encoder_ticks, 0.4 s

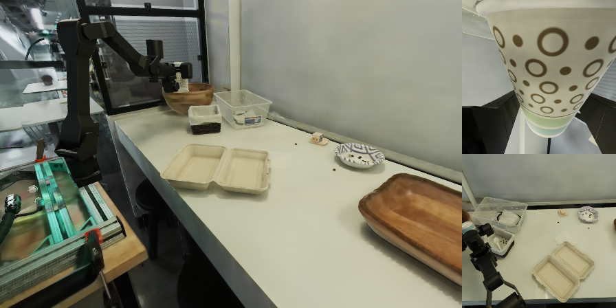R joints 28 109 69 30 0 178, 501 271 259, 86 47 -18, -48 87 -4, 66. Camera -60 -685 392, 59 67 -45, 74 -67 -3
2371,3289,2831,2388,2046,4068,66

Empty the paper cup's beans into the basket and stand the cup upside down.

2380,3311,2810,2431,2054,4069,65
